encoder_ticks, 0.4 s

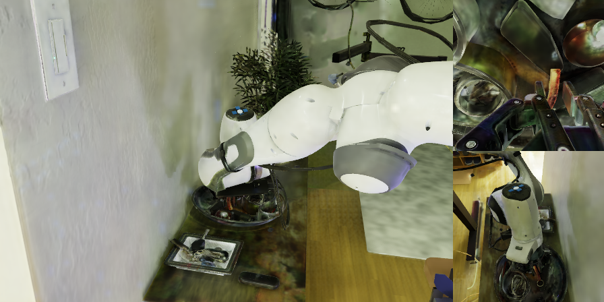R joints -16 89 -46 -55 53 149 14, 595 -582 41, 14 -40 -91, 94 33 0, 25. Camera 405 508 622, 17 -92 -36, -98 -18 0
1864,3057,1528,1417,2648,3741,2204,25

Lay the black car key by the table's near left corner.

1890,2984,1521,1356,2648,3686,2210,26
